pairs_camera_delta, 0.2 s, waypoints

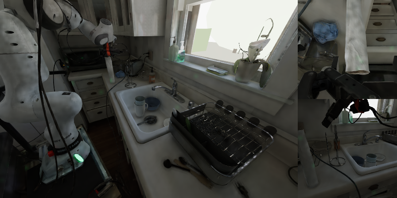R -382 -392 997, -29 34 89, -89 25 -39, 88. Camera 501, 0 -84 -54

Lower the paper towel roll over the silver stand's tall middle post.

position x=-19 y=-8 z=+49 rotation rx=+0.3 ry=+0.3 rz=+0.0
